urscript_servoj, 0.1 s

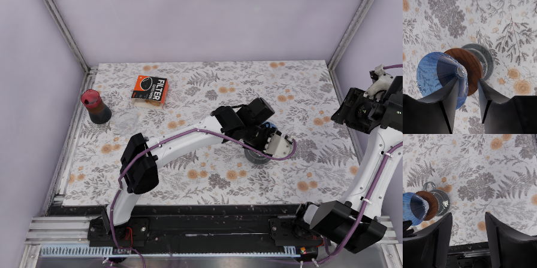R joints -33 69 84 -66 -22 -4, 259 -394 288, 70 0 -71, -24 -94 -24, 47. L joints -62 121 114 -45 17 55, 235 -181 175, 3 -66 -75, -83 41 -39, 28. Camera -181 9 953, 51 2 -86, 0 -100 -2
servoj([-0.5683, 1.2024, 1.4608, -1.1438, -0.3855, -0.0733]) # right
rq_move(117) # right
servoj([-1.0847, 2.1156, 1.9931, -0.7881, 0.2963, 0.9607]) # left
rq_move(173) # left

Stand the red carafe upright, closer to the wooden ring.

rq_move(121) # right
servoj([-1.0319, 1.8862, 1.8128, -0.7930, 0.2262, 0.8157]) # left
